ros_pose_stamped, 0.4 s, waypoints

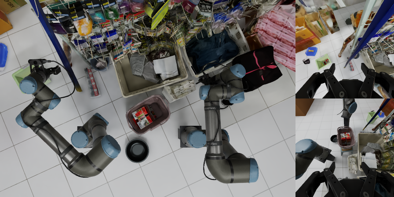R 308 -386 704, -22 48 -85, 92 39 -2, 88. L 436 510 795, 51 4 -86, 4 -100 -3, 88. Camera 129 -59 2106, 9 0 -100, 0 -100 0
right_pose: {position: {x: 0.3077, y: -0.3857, z: 0.7042}, orientation: {x: -0.534, y: -0.800, z: -0.143, w: 0.231}}
right_gripper: {position: 0.0876}
left_pose: {position: {x: 0.4363, y: 0.5105, z: 0.7950}, orientation: {x: -0.964, y: -0.015, z: -0.263, w: 0.018}}
left_gripper: {position: 0.0876}

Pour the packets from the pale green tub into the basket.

right_pose: {position: {x: 0.3077, y: -0.3858, z: 0.7041}, orientation: {x: -0.534, y: -0.801, z: -0.143, w: 0.231}}
left_pose: {position: {x: 0.5172, y: 0.6284, z: 0.7202}, orientation: {x: -0.958, y: -0.065, z: -0.274, w: 0.042}}
